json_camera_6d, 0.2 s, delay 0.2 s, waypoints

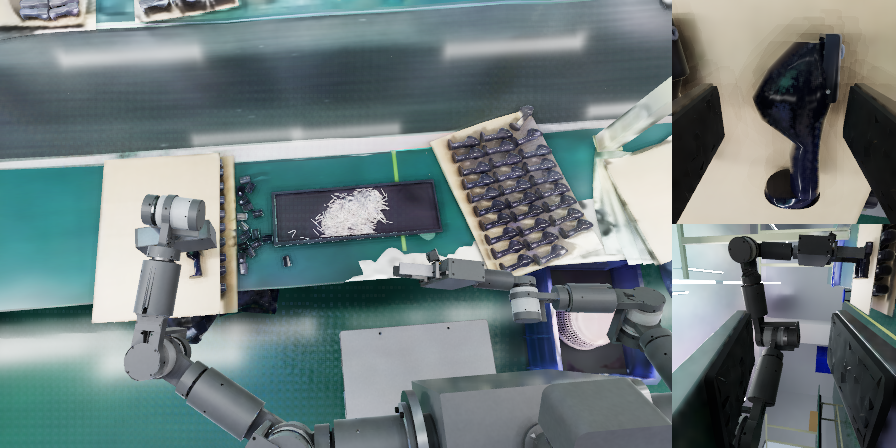R 148 104 961, -98 -12 -17, -19 26 95, 32. L -366 71 1071, -9 32 94, 98 -13 14, 51. Camera 1139, 0 -27 -96
{"right": {"position": [0.148, 0.104, 0.961], "rotation": [0.065, -0.959, 0.277, -0.193, 0.260, 0.946], "gripper": 0.032}, "left": {"position": [-0.366, 0.071, 1.071], "rotation": [-0.166, -0.938, 0.306, 0.982, -0.129, 0.136], "gripper": 0.051}}

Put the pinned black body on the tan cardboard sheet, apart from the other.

{"right": {"position": [0.148, 0.103, 0.961], "rotation": [0.064, -0.958, 0.280, -0.194, 0.263, 0.945], "gripper": 0.030}, "left": {"position": [-0.366, 0.063, 1.047], "rotation": [-0.166, -0.941, 0.295, 0.983, -0.133, 0.128], "gripper": 0.051}}
